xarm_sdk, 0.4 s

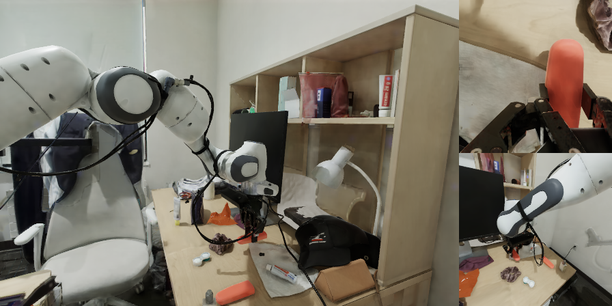R 729 114 53, -1 0 -100, 8 100 0, 39. Camera 234 -486 461, 54 83 -13, 84 -55 2
arm.set_servo_cartesian([729.1, 114.2, 53.5, 179.8, -0.3, 175.2])
arm.set_gripper_position(375)

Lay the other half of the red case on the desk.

arm.set_servo_cartesian([664.3, 84.1, 54.0, 180.1, -0.2, 180.4])
arm.set_gripper_position(1)
